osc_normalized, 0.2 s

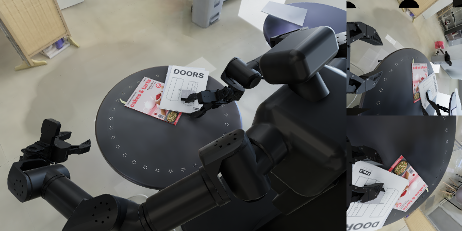R 416 -38 30, 57 31 -76, 79 -46 41, 56. L 539 444 139, 41 -58 -71, -88 -46 -13, 76. Camera -59 484 981, 43 -38 -82, -66 -75 0

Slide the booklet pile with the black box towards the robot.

[0.035, -0.017, -0.001, 0.000, 0.000, 0.000, -0.03, 0.000, 0.000, 0.000, 0.000, 0.000, 0.000, -0.40]
